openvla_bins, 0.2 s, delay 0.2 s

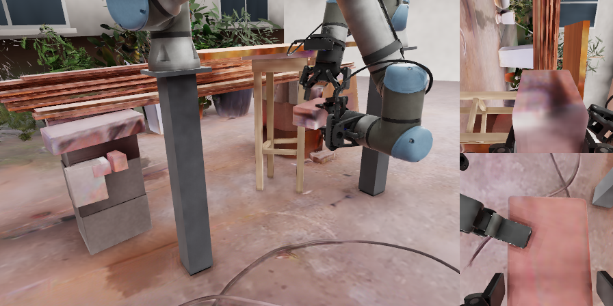R 269 -153 943, -19 98 11, -71 -22 67, 87. L 259 -106 907, -40 -30 87, -5 -94 -35, 57. Camera 789, -5 -94 -35

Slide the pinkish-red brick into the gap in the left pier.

146 99 138 128 128 128 255 95 143 115 131 128 128 48
